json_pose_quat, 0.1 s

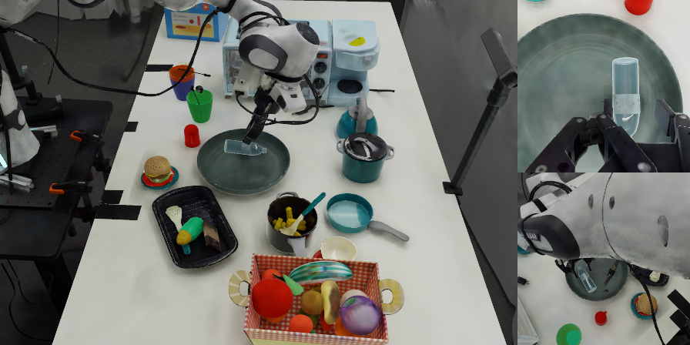R 619 71 76, -40 6 -91, 15 99 0, 52. Camera 666 -1040 975, -1 73 -68, 100 2 1
{"arm": {"position": [0.619, 0.071, 0.076], "rotation": [0.208, -0.075, -0.975, -0.015], "gripper": 0.052}}

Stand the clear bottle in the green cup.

{"arm": {"position": [0.621, 0.071, 0.077], "rotation": [0.209, -0.075, -0.975, -0.016]}}
